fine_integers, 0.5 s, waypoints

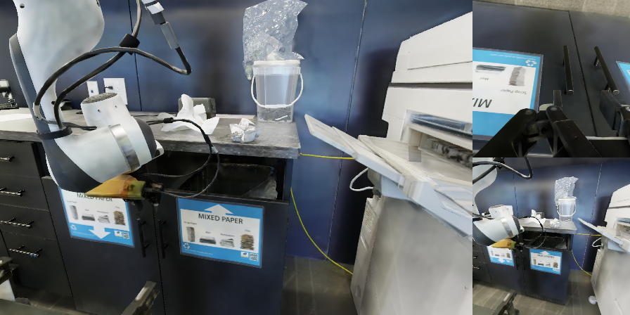R 568 151 -188, 35 3 -94, -11 99 -1, 45. Camera 35 -243 161, 93 22 -30, 23 -97 0
56756,15070,-18771,-1572,27828,131,4529

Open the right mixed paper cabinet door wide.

63081,15716,-29408,-1278,28463,158,4466
